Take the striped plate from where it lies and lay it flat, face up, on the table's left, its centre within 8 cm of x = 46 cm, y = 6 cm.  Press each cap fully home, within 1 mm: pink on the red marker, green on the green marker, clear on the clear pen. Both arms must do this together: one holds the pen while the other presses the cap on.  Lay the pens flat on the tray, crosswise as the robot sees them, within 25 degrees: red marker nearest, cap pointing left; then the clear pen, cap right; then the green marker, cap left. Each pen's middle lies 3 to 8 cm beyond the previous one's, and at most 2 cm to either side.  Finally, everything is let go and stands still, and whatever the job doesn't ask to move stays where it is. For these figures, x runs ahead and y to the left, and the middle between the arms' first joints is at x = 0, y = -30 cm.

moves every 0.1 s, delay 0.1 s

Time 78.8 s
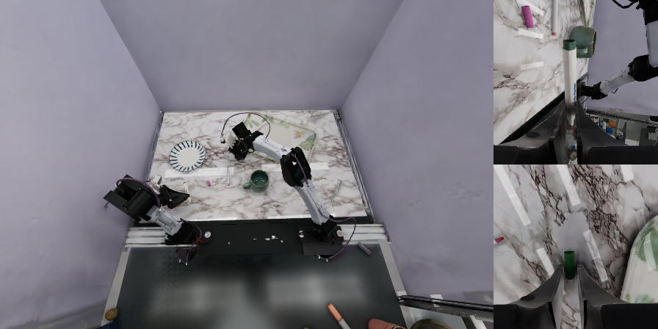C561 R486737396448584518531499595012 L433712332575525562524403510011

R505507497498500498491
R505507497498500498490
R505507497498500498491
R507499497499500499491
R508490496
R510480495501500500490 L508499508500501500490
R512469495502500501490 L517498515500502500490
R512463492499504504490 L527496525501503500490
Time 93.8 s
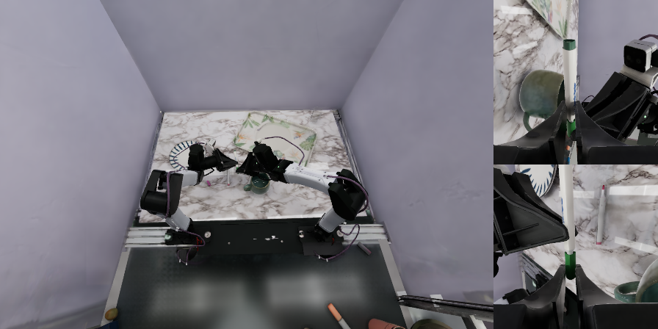C561 R490706360433558546568572509010 L488706371587522543523403502011

R500494507503502501490 L502500493498503499490
R500494506503502501490 L502500494498503499490
R500494506503502501490 L502499496
R500494505503502502490 L502499497
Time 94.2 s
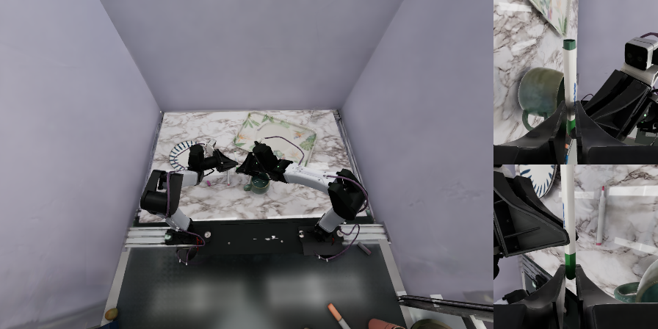C561 R490706360433558546569572509010 L488706370588522542522403504011

R500494505503502502490 L502499497
R500495505503502501490 L501499497
R500495505502501501490 L501499497
R500495505502501501490 L502499497
R500495505502501501490 L502499497
R500495505502501501490 L501499497
R500495505502501501490 L501499497
R500495505502501501490 L501499497
R500495505502501501490 L502499497
R500499502501501500490 L501500499500501500527
R500503500499500499490 L500500500501500500527
R500503500 L500500500501500500525
R498509487495495498490 L496500510502496501500
R498510487495495498490 L491499506503495501500
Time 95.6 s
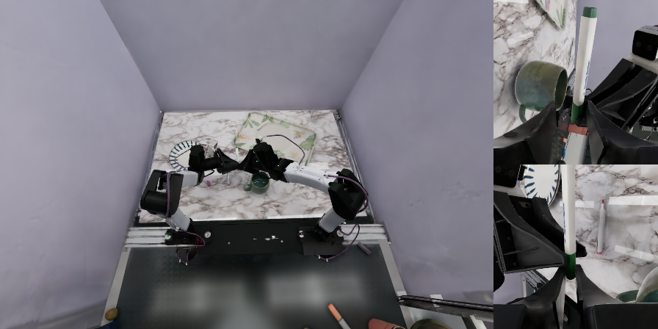C561 R490704364434555551568573509010 L489706367590521539521402505037

R498510487495495498490 L486498504504493501500
R498510487495495498490 L475495500505490501500
R498510487495495498490 L468492497507487501500
R507507491494499498490 L464493497504489507500
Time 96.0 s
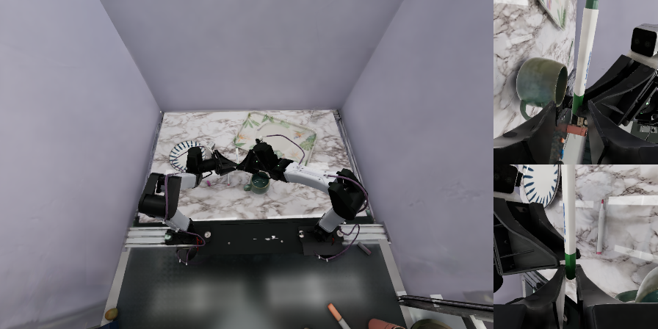C561 R491704364435555552568572509010 L486705364590521539520402506037

R516508489492501497490 L459496507501487513500
R527511499491508495490 L460503514497487520500
R535512507490514493490 L464512514493489525500
R530511502490512494490 L472516515493490523500
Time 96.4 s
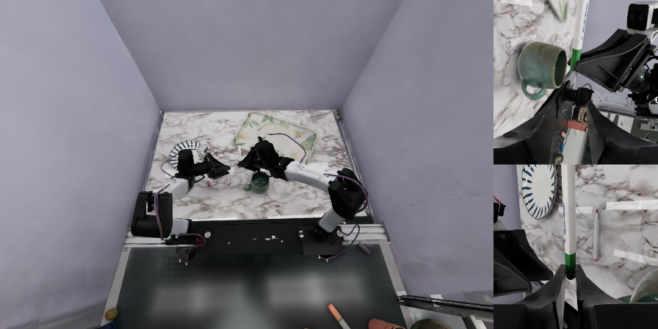C561 R494704368439556556570571504010 L479701359588526541525403508037

R530510505490514495490 L470523514491490526500
R529508509490516495490 L466527513490489529500
R523505505491512496490 L467522516494488526500
R525508508490514496490 L464522516494489529500
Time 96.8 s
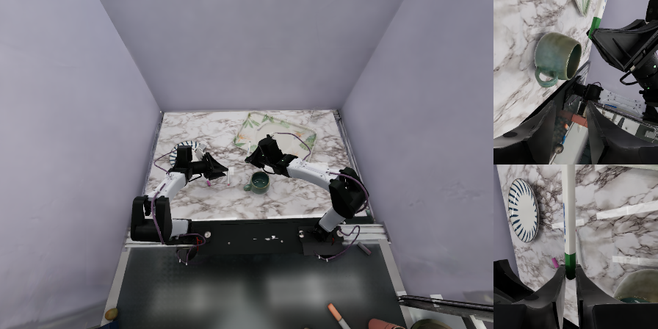C561 R502706376452560564572568490010 L475703357583542536538409518037

R528515511489516495490 L462526513492489531500
R524519504489513495490 L465522515494490528500
R526523508488515494490 L462524514493491530500
R528526509487517493490 L460529511491491532500
